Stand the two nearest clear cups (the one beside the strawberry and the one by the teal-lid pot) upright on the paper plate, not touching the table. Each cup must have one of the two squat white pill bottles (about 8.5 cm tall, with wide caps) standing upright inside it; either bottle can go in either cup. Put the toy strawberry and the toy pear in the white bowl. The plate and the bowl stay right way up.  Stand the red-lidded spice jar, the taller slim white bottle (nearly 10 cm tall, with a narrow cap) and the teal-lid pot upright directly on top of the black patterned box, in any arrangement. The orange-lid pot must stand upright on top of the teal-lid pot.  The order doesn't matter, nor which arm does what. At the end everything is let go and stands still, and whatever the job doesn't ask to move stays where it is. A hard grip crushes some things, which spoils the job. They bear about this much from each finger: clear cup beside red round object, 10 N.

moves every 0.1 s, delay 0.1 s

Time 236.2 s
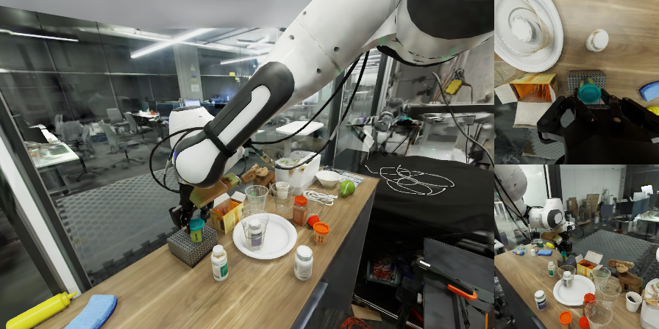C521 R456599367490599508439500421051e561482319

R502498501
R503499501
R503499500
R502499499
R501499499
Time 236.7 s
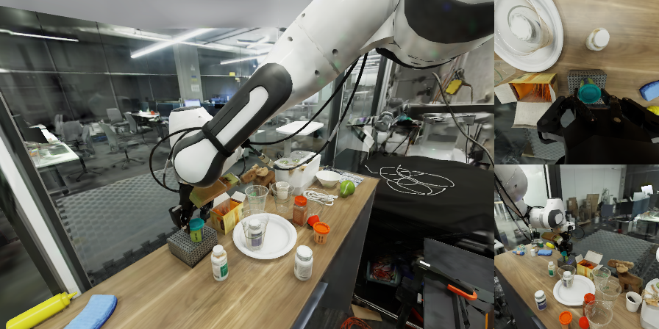C521 R456599368490599507439500421051e561483319

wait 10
R501499500500500500514
R501499499500500500513
R501499499500500500513
R501499499500500500507
R502501499
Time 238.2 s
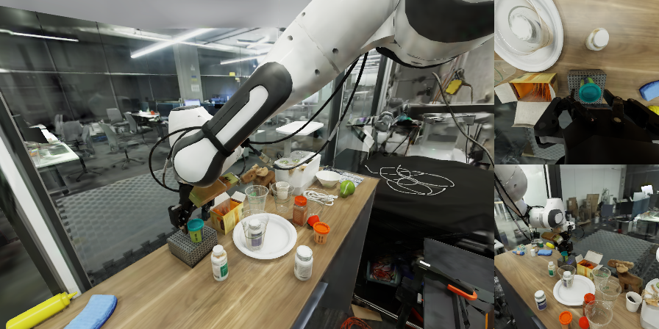C521 R456598368490599508439500421064e561483319

R502502499
R502502499
R502502499
R502502499
R501501499
hold
R502490499
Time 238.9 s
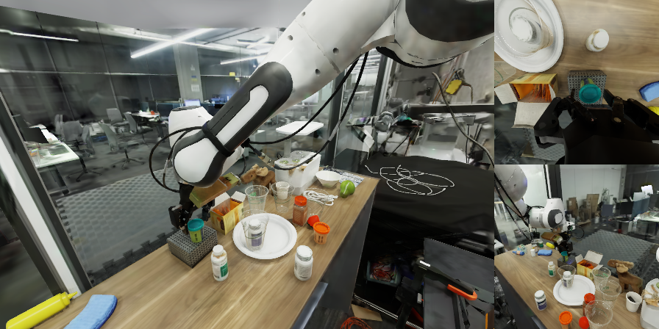C521 R457598368491599507439500421064e561482319

R504479497
R508467494500500501490
R512458490500500501490
R521464481501500501493
R528475473501500502500
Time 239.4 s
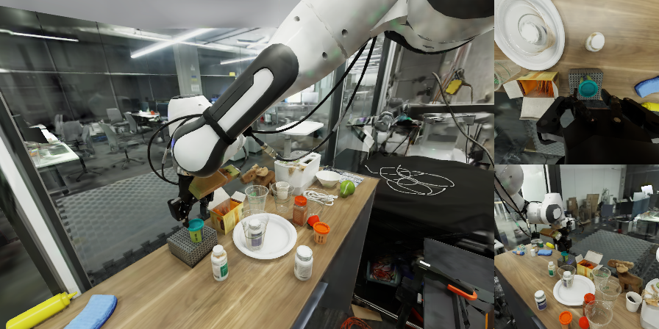C521 R459588366489599509439500421054e565474316

R537492463502501503500
R541504456503501505500
R541512456503501505500
R540515460504501504500
R531514472504501503500
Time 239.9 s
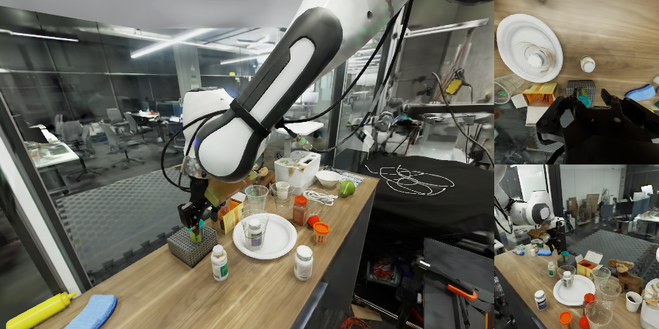C521 R470590352486599509439499421054e570464311

R521514483504500503500
R510507492503500503500
R502502498503500503500
R497498501503500502500
R495496501503500502500
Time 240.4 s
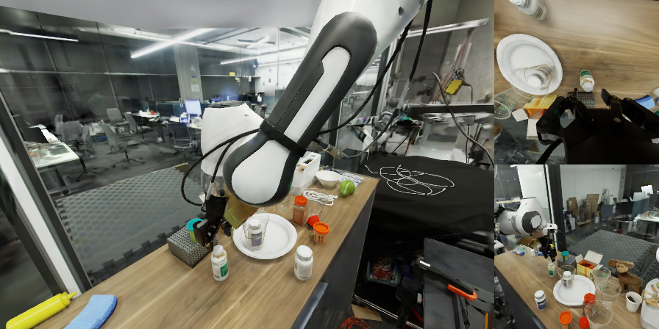C521 R477595348486598510438499421054e572460309

R494495501503500502500
R494496501502500502500
R495497500
R497499500
hold
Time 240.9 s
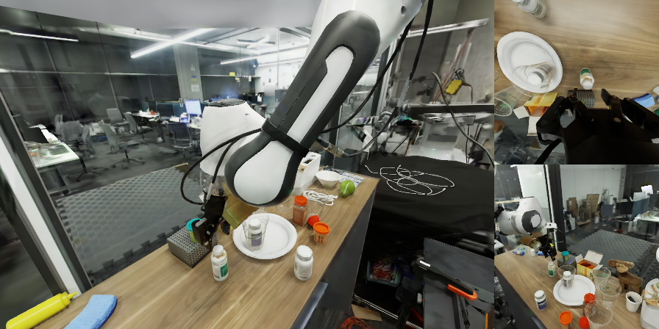C521 R475594348484598512438500421054e572460308

hold
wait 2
R499510500
R499519500500499500500
R499525500
R498530501
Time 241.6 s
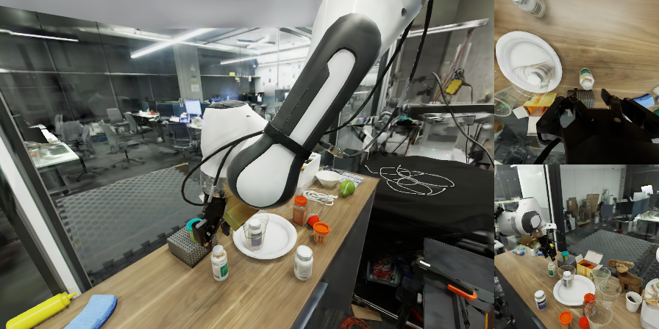C521 R476596347484598512439500421054e571461309

R497527502
R496523503
R495516504
R494510504
R493506505
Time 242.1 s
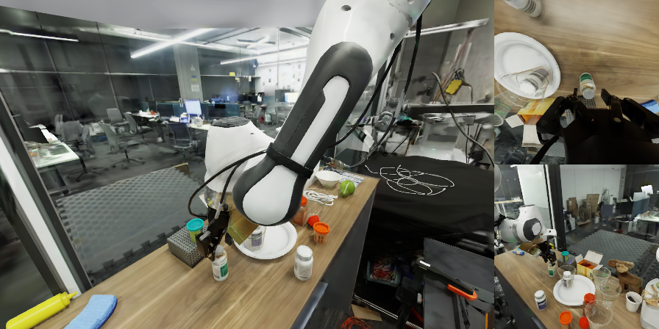C521 R477602347484598512439500421054e569464310

R493505505
R493505505
R493505505
R494505504
R495505503
R497503502
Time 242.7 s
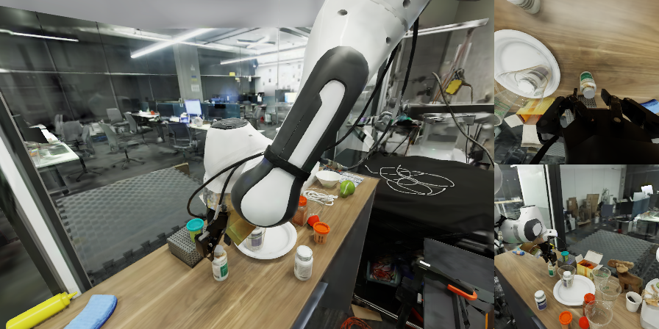C521 R476603348484598512439500421054e568465310

R498502501
hold
hold
R502498499
R502498499
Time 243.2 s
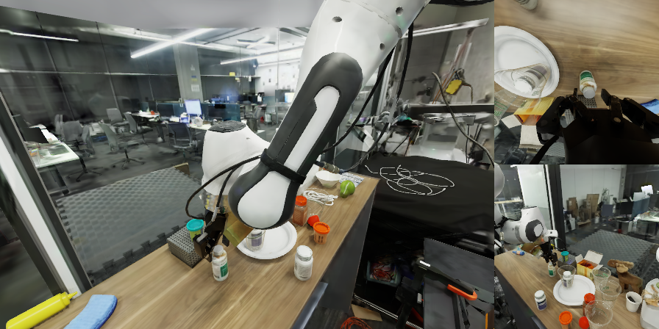C521 R474603348484598512439500421054e567466310

R502498499
R502498499
R502498499
R502498499
R502498499
R502498499
R502498499
R502498500
R502498500
R502499500
R503499499
R503500499
R503500499
R502500499
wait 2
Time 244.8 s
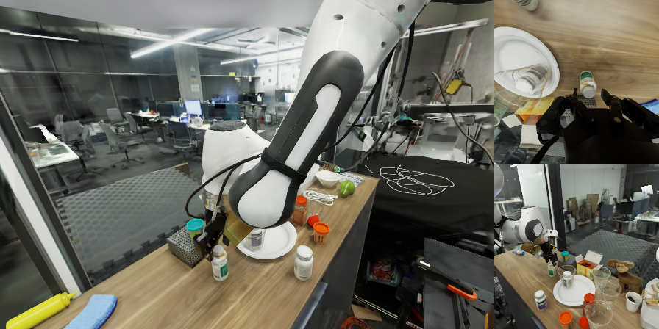C521 R475603348484598512439500421054e568466310

hold
hold
R500500500500500500460
R500500500500500500460
R500500500500500500460
R500500500500500500460
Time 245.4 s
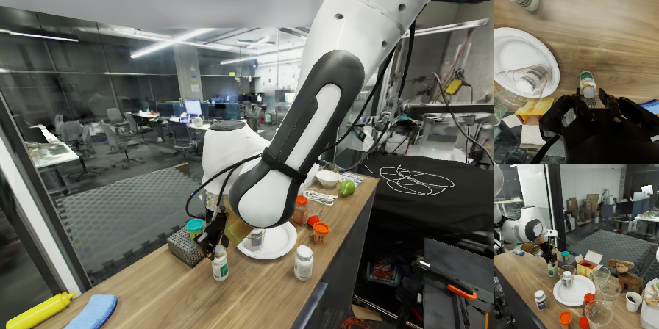C521 R475603348484598512439500421034e568465310

R500500500500500500466
R500500500500500500473
R500500500500500500473
R500500500500500500473
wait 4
R501491500
R501482499
R499462500
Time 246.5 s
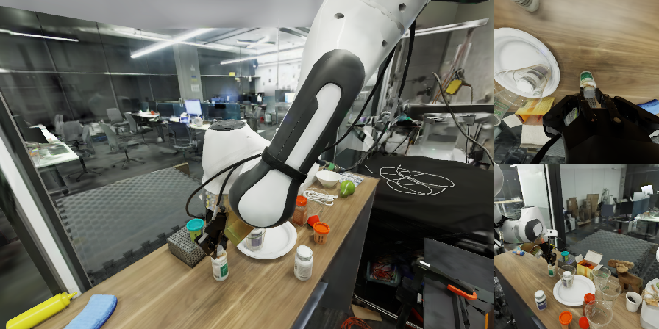C521 R475602348484598513439500421027e569464309

R496446501
R489431503499499501490
R484424506
R477431511498498501490
R471442515498497501490
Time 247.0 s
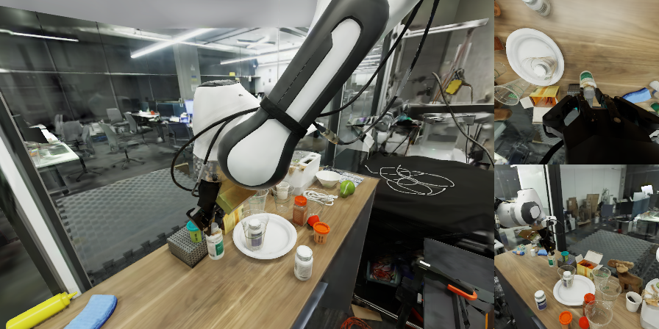C521 R472577351485598515438503422027e575457307

R460460520497496501490
R451475525497496501490
R438486532496496501490
R427493538496496502490
R426502538496496502490
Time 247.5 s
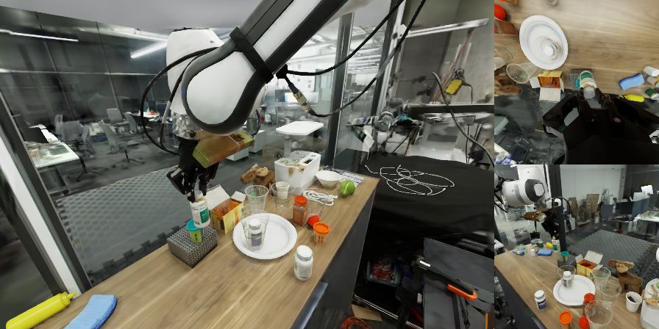C521 R461564359486598516439504421027e573459308

R429509535496497502490
R439526527496497502490
R447538520496496503490
R459550512496496503490
R469556507496496502490
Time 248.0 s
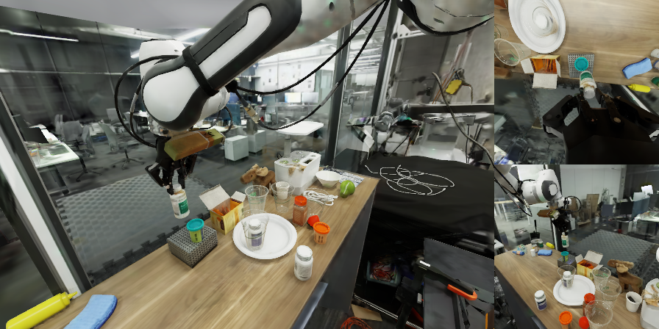C521 R445570369486598515440504420027e562475314

R478551503496497502490
R482542502497497503490
R484531502498497504490
R484523502499497505490
R485517502499497505490
